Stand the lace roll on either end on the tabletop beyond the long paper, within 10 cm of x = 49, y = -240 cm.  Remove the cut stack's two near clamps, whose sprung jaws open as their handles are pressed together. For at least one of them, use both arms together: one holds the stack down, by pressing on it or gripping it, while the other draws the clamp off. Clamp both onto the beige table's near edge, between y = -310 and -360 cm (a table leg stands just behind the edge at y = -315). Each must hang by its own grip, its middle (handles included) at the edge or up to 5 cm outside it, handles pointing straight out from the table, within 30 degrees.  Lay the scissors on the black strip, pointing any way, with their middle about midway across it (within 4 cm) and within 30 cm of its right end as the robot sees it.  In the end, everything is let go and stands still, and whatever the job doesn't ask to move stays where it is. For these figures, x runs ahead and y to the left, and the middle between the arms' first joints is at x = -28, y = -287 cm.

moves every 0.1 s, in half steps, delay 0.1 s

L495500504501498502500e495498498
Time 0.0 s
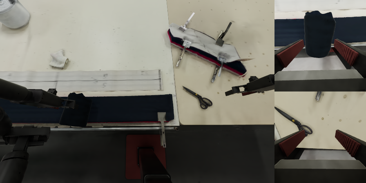C573 R641657295498600500600502502087e667627250 L419646276503600499600497498087e384619245

L475500519505490507500e480488493
R500502496 L451502533512480512500e459478485
L423500549519470520500e440464475
L394496563525466529500e426448468
L366486575530464535500e418432458
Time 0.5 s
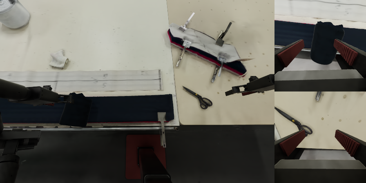C573 R641657295498600500600502502087e668627250 L409647284492599508599507514087e376614241

L339470582535466544500e413414452
L320450588542472550500e414398445
L306422591546480559500e418380439
L309394588545492566500e432366441
L322368587542504571500e448350442
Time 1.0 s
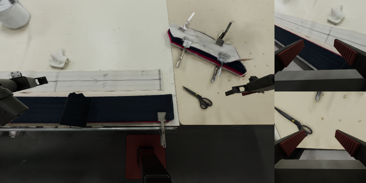C573 R641657295498600500600502502087e668627250 L367636307448578536583534545087e356589228

L350352582534518572500e467340447
L391348582524532574500e487332453
L434366575512540575500e512334467
L471394566498546572500e532338478
L497430551483550568500e550344486
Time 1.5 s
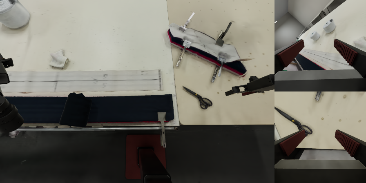C573 R641657295498600500600502502087e668627250 L341605328431526567562570537087e351550217

L510466535474550563500e564356493
L512504514462546559500e577370507
L504538490452538552500e583390511
L490550470452532546500e584408515
L480550456454526541500e581424518
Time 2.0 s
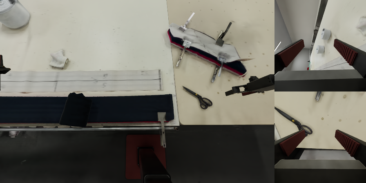C573 R641657295498600500600502502087e668627250 L343607332453523585527596489087e367518217

L470544449458518535500e575440519
L469532452464512528500e563454515
L473518461472508520500e550468510
L483504481486506512500e531480507
L495494498496504506500e512492504
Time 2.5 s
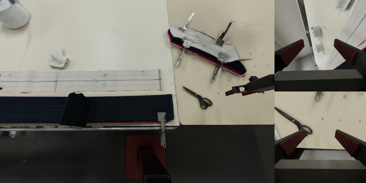C573 R641657295498600500600502502087e668627250 L336619319457541580502590456087e383505220

L500490504
L503488507
L503490507
L503490507
L501490508
L502494506
L502496504
L501498502
hold
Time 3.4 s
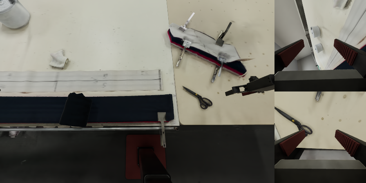C573 R641657295498600500600502502087e668627250 L336619318457541580501589454087e383505221

hold
L498502501e494504500
L494516496500504504500e477518503
L492536486501510508500e457536505
L494558474499516509500e438556506
L503578464498520512500e425574503
L519596453500526511500e416594502
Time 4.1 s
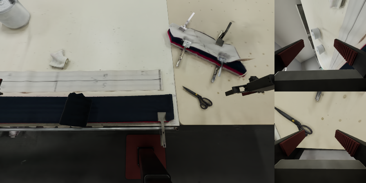C573 R641657295498600500600502502087e668627250 L335626315462538584489589455087e374514221

L546612438502530506500e412614497
L576618421503532503500e416630491
L608620405506536500500e424644484
L635608392508536494500e436654477
L662592379512536486500e452660472
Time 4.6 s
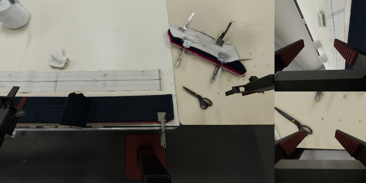C573 R641657295498600500600502502087e668627250 L354652297488532594471590466087e355544219

L671564369515534479500e468658464
L672538362517530473500e484654461
L662508368518526471500e498642460
L645486375517520469500e509628459
L618472388516514470500e517612463
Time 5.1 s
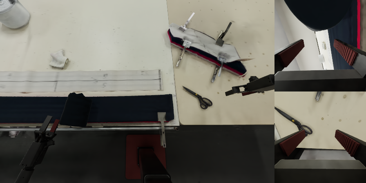C573 R641657295498600500600502502087e668627250 L396661264520515597483598488087e348582210

L589468411515508472500e519590468
L563472433510506478500e518568475
L535484459505504487500e512538486
L514494486e504514494
L503498497
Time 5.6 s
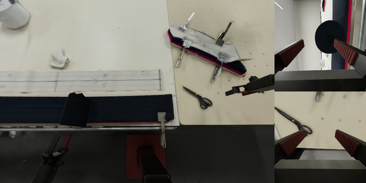C573 R641657295498600500600502502087e668627250 L414655247528501596500600499087e352600204

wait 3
L511502537e500494515
L533500601e501480543
L539490614e503476549
L522488562e502488525
L506496515
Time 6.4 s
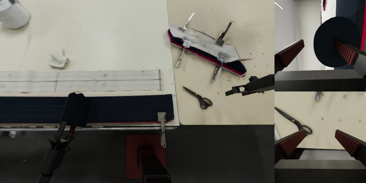C573 R641657295498600500600502502087e668627250 L420654262528501596501600499087e352597210

hold
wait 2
L498504501500498500460
L498508501500498500460
L500508500499500498460
L500508500499500498460
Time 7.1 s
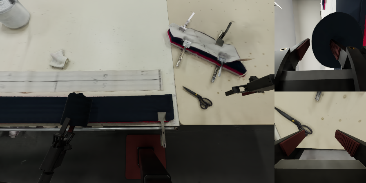C573 R641657295498600500600502502087e668627250 L420655263527501596500600498050e352597211

L500504500500500500460
L500502500500500500460
L500500500500500500460
L502500499500500500460
L502464514
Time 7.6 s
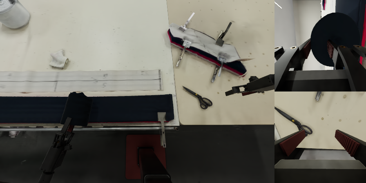C573 R641657295498600500600502502087e668627250 L420656263527501596500600499040e352596211

L500430530
L498414538
L498410538
L498446522e488444498
L499482507e494480492
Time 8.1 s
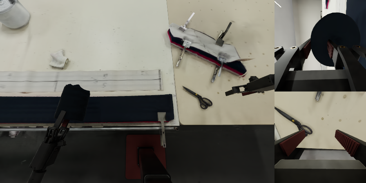C573 R641658295498600500600502502087e668627250 L420640270527502596501600498040e349583214

hold
hold
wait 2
L499496509504500498490e501506502
L499488535510496492490e504520505
L496478569517488484490e511542511
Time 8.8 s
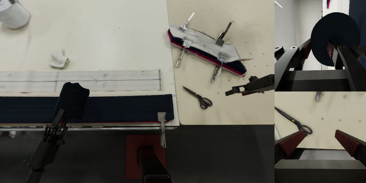C573 R641658295498600500600502502087e668627250 L419639272526500596501600500040e349582214

L493460603527482476490e519564520
L487444626534476467490e529580529
L480424645541470457490e543592541
L469406654543466447490e560596555
L458392656545462436490e578594569
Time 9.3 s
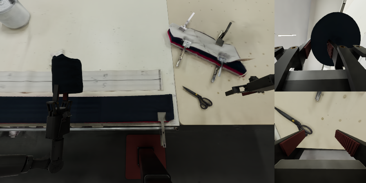C573 R641658295498600500600502502087e668627250 L415626303501469595527592529040e357599221

L446392646544458428490e598590580
L441410624538458419490e615580589
L444432605535460412490e632562595
L457462589528460406490e646544597
L482500570520466407490e652522591
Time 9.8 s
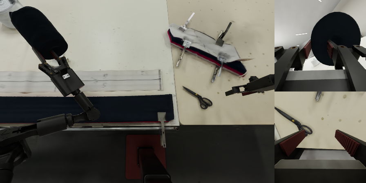C573 R641658295498600500600502502087e668627250 L399604336439462570556542572040e384618242

L516530558513470406490e656502585
L555554544504476412490e655486570
L587564533499482418490e647472558
L610562519494488429490e631466543
L619556509493492440490e614464529
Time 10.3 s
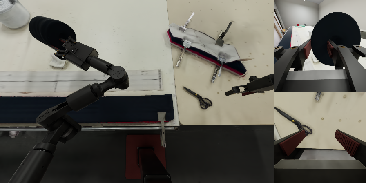C573 R641658295498600500600502502087e668627250 L409616348415520548548495588040e422618260

L615544500491496452490e595466519
L592530497493500466490e567474511
L559516497494500481490e541482505
L523504499498500494490e518492501
L507498501
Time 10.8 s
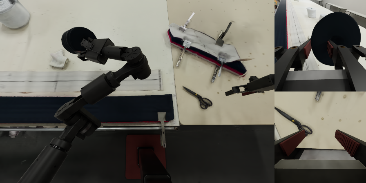C573 R641658295498600500600502502087e668627250 L430625347424549543542487590039e441611264

hold
hold
hold
L489504509500498494490e495494504
L454524525491490484490e483478516
L418550543481482469490e468454528
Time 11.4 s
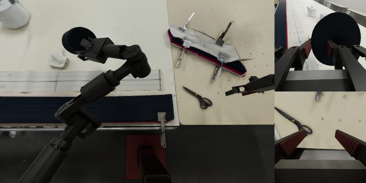C573 R641658295498600500600502502087e668627250 L429626349425552541540487591039e440609265

L402574545475476450490e456436535
L417590539476474432490e448428537
L455596527480474420490e442424533
L502584521486476413490e442424526
L540560518491478415490e447434518
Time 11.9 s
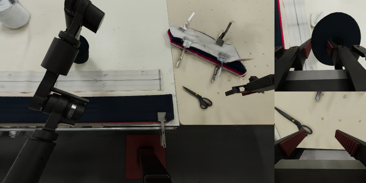C573 R641658295498600500600502502087e668627250 L412649358461591513514492599039e429594273

L556530516498484432490e459448511
L545512509499490457490e474472504
L518502506499496483490e490486502
L505498502
L503498503
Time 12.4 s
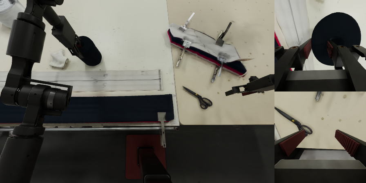C573 R641658295498600500600502502087e668627250 L420655360500600508499492600039e421584276

hold
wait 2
L501500502
L500504500
L500504500
L500506500
